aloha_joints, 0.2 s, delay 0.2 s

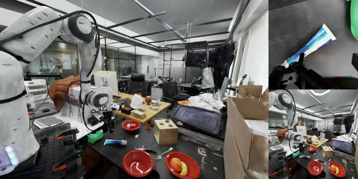R joints 19 41 -1 -137 -6 180 18, 434 154 108, 1 1 -100, -9 100 0, 85. Camera 169 -563 574, 56 80 -20, 82 -57 0
[0.326, 0.708, -0.013, -2.387, -0.110, 3.134, 0.316, 0.97]

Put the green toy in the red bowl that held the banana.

[0.593, 0.712, -0.022, -2.403, -0.112, 3.140, 0.376, 0.96]
